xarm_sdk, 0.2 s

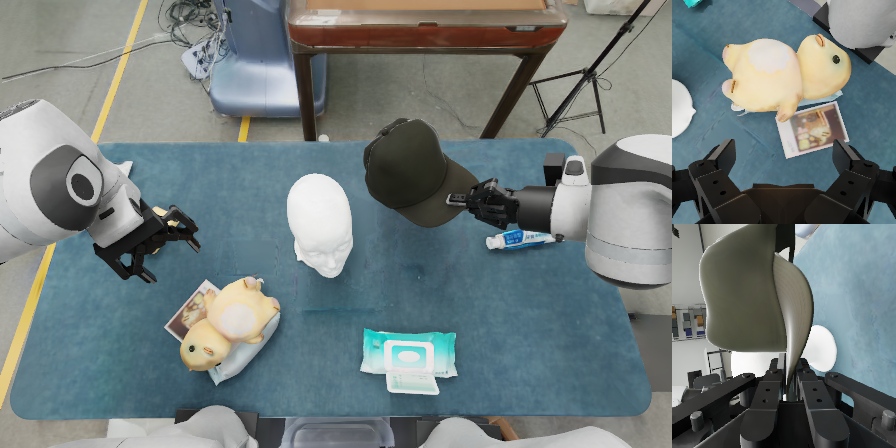R 440 -213 268, 33 78 -52, -18 -49 -85, 6. L 318 308 225, -27 -26 -93, -66 75 -2, 85. Camera 130 -7 862, 40 3 -92, 4 -100 -1
right.set_servo_cartesian([440.3, -213.3, 268.0, -121.6, -1.5, -22.2])
right.set_gripper_position(59)
left.set_servo_cartesian([318.2, 308.0, 224.5, -178.8, -21.7, -139.0])
left.set_gripper_position(847)

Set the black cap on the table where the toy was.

right.set_servo_cartesian([446.8, -221.0, 240.5, -128.4, -0.2, -21.9])
right.set_gripper_position(0)
